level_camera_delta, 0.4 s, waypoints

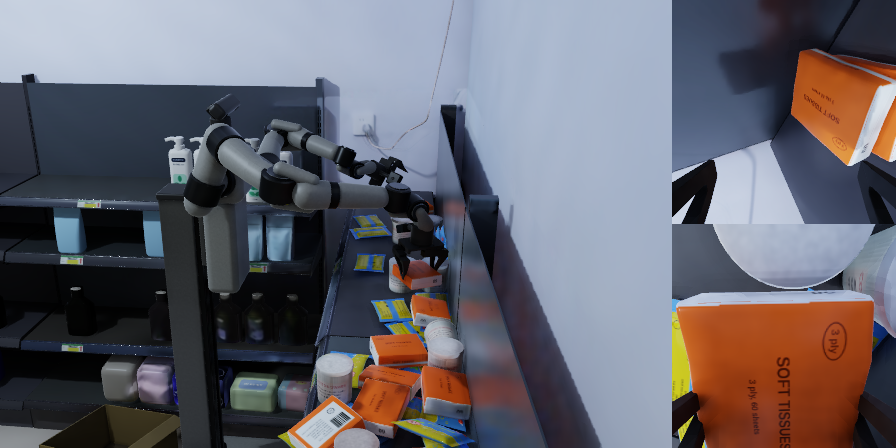R 212 698 1540, -4 100 8, 94 1 35, 82. L 215 637 2156, 75 52 42, -45 86 -24, 89. Camera 788, 0 34 94, 100 0 0

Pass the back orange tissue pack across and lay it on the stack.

R501488500501501499459 L499494498500501499501
